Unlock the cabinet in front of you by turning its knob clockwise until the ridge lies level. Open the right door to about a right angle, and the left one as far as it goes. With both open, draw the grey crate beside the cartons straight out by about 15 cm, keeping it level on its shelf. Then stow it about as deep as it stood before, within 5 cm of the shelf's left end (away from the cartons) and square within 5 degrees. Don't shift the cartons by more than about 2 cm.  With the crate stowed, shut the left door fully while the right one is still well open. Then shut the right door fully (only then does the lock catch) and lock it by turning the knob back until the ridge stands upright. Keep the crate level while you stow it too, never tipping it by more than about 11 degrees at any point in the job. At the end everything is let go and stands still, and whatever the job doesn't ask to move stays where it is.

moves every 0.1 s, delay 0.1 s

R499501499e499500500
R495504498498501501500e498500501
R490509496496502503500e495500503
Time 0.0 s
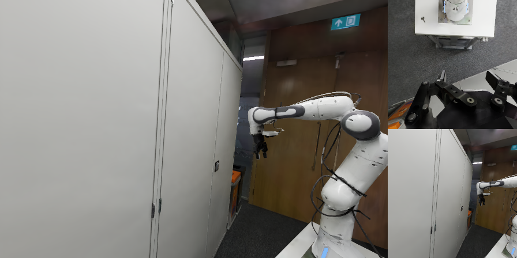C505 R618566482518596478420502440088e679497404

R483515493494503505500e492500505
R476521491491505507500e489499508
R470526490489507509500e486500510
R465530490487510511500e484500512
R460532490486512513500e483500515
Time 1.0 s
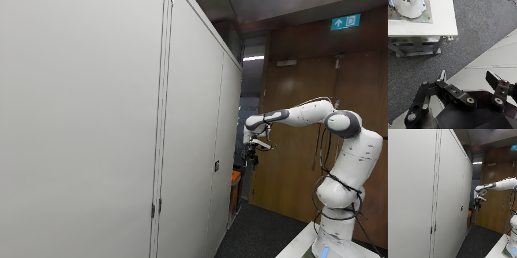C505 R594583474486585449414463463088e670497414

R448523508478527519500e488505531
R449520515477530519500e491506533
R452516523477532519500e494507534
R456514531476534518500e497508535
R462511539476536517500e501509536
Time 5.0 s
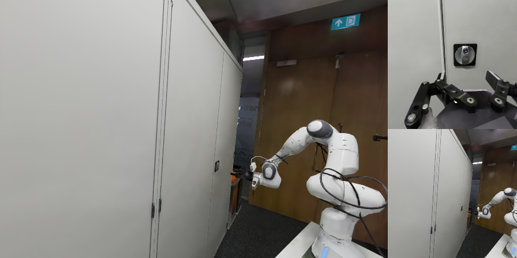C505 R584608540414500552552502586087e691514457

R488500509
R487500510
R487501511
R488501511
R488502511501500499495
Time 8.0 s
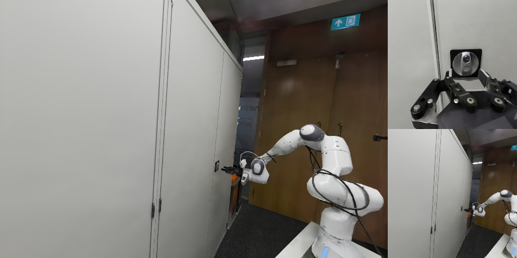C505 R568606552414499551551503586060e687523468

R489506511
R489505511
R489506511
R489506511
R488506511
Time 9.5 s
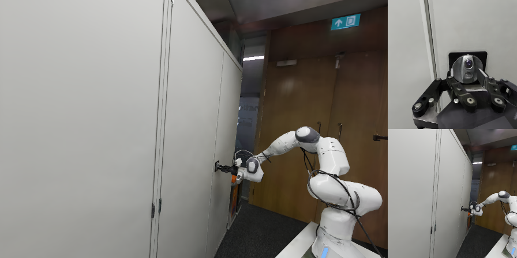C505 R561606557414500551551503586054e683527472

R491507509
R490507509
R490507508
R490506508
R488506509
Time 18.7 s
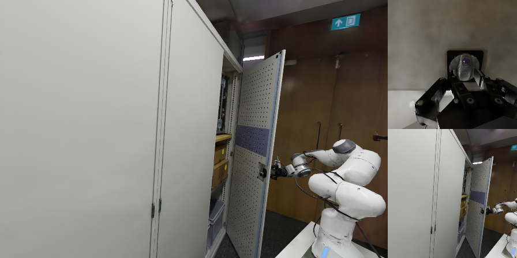C505 R659606541402499481499600500042e736543453

R528499498
R532498497
R530506484499504499493
R524513472499508499493
R517516465499508500495
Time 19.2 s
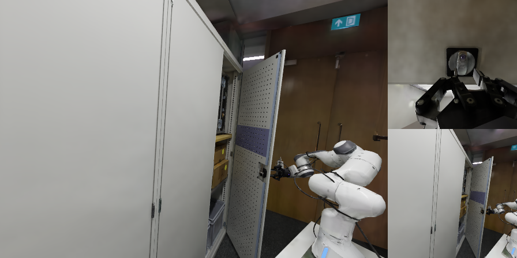C505 R666607541402499482499600500038e738545451

R512520457500511499493
R507522454501513498493
R504523452501515497495
R500524450501516496493
R498525450500518496493
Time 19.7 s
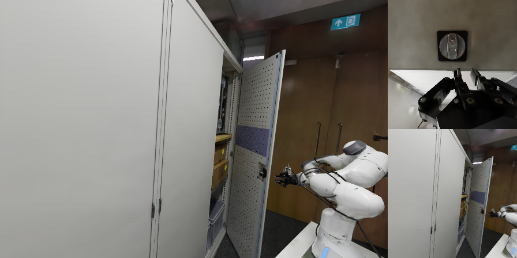C505 R672615529400496492496600499027e742542441

R496523454500517495495
R483523461500518495492
R471522469500520495492
R466520475499518495495
R460520478499518495493
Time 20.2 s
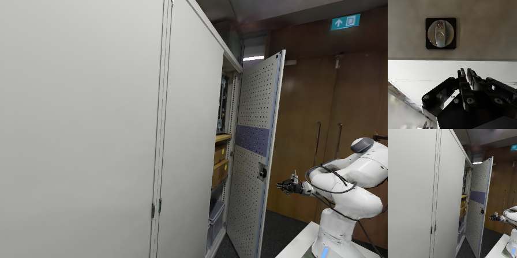C505 R668623518401495512495600500012e743536432

R458519481499518494493
R457519482499519494495
R458518486499519495495
R463517489499518495495
R469516492499517496495
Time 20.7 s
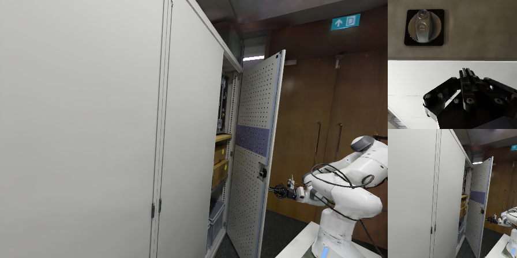C505 R652630516405496532496600501003e742534431

R479512494499513496500
R487509500499510497500
R494506505499509497500
R497505508499508497500
R497505508499507497500
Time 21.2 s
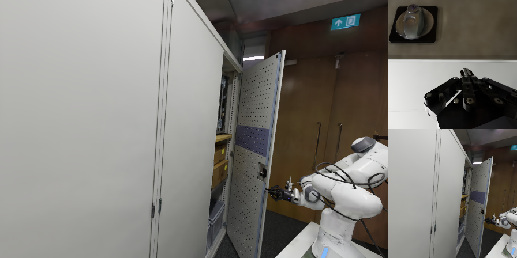C505 R645632518410497544497600500000e743536432

R498505507499506498500
R498505507499505498500
R498506507499505497500
R498506507499505497500
R497506504499505497500
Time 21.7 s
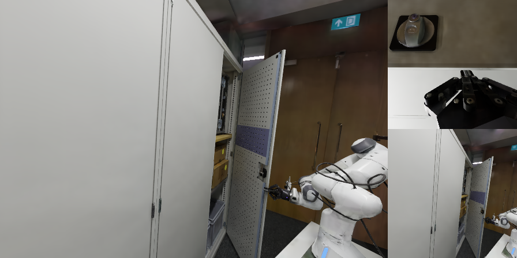C505 R645632522413497548497600501000e744538433

R498506501499504497500
R498506498499503497500
R499506497499502497500
R499506497499502497500
R499506497499502497500
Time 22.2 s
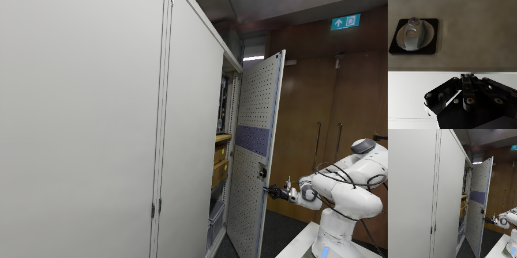C505 R645632523414497550497600501000e744539433

R498504496499502497500
R498502495
R498501495
R500500496
R502499497
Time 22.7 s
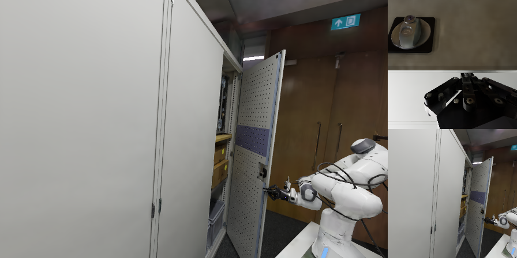C505 R644634523414500552499600500000e744539434

R502499499
R503499499
R503499499
R502499499
R502499499
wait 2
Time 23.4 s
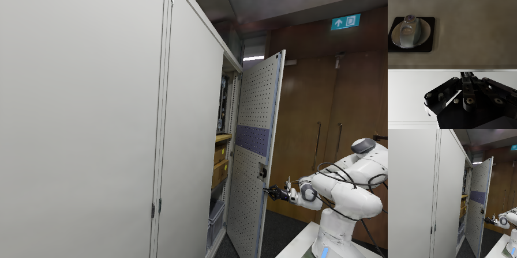C505 R645634522415500552500600500000e744538433

hold
hold
R503498501
R508498503
R512498504
R515497505500501501500
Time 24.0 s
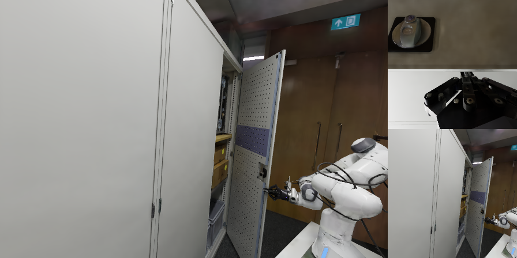C505 R645634522415501552501600500000e743537433

R518497506500501502500
R521497507500502502500
R532497512500503502500
R541498517500505502500
R538498516500504502500
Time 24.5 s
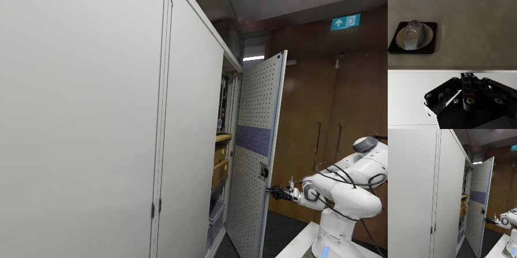C505 R651633524417501556502600500000e743536430

R542498519500504502500
R544499521500503502500
R545500520
R547500520500501502500
R548501520500501502500
